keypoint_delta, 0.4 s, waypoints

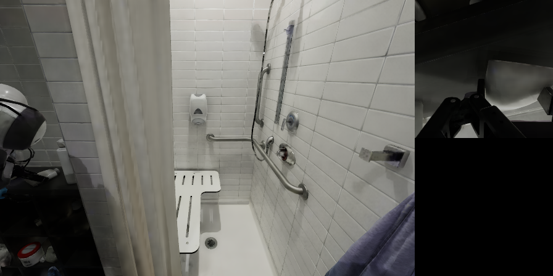R -830 477 716, 4 72 69, -96 -17 24, 63. Camera 948, 0 34 94, 100 -1 0

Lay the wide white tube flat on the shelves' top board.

R500501499525503494478494508
